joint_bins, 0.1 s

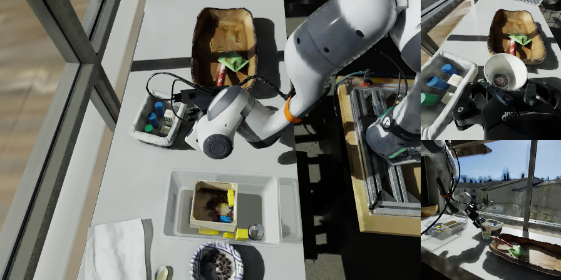R joints 16 34 -7 -111 -62 125 -43, 611 -58 93, 14 -75 -65, -98 -18 0, 80. Camera 560 485 904, 3 -46 -89, -100 -7 0

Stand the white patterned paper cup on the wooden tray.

128 128 128 128 128 128 128 232
